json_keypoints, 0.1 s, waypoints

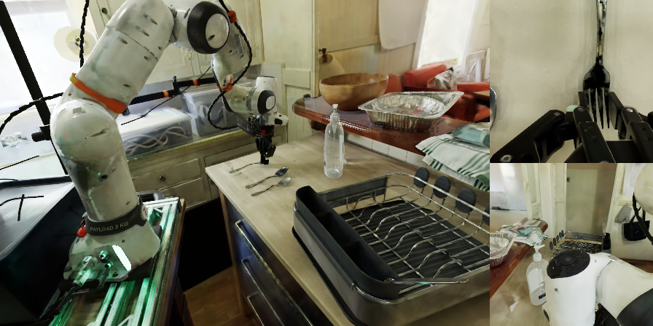R 427 472 20, -11 -1 -99, -32 95 3, 26. Camera 284 -546 509, 5 90 -43, 99 -11 -11
{"arm": {"points": [440.4, 473.2, 139.3, 434.1, 450.2, 19.5, 419.2, 494.0, 20.8]}}

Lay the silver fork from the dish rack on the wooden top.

{"arm": {"points": [441.0, 474.4, 134.9, 443.1, 443.1, 15.0, 422.9, 501.3, 15.3]}}
